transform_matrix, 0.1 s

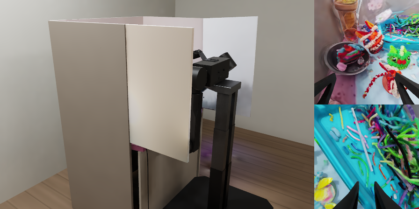R 615 -64 95, 54 24 -80, 72 -63 29, 24. L 444 222 119, 92 -2 -38, -2 -100 1, 99. Camera -660 1460 798, 55 -76 -34, -81 -58 0
right matrix: 0.434 0.719 0.543 0.615 0.738 -0.630 0.244 -0.064 0.517 0.295 -0.804 0.095; gripper: 0.024
left matrix: 0.385 -0.020 0.923 0.444 0.003 -1.000 -0.023 0.222 0.923 0.012 -0.385 0.119; gripper: 0.099

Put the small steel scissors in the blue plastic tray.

right matrix: 0.554 0.590 0.588 0.566 0.584 -0.778 0.231 -0.095 0.594 0.216 -0.775 0.089; gripper: 0.035
